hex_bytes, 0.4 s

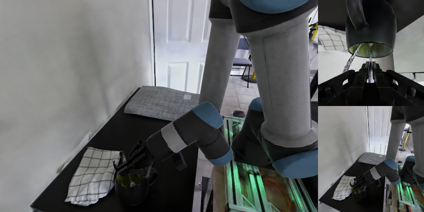R -110 393 280, -83 54 -16, 20 1 -98, 8. Camera 533, -1 54 84, 100 3 0

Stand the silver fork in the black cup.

809800805800800800FFF
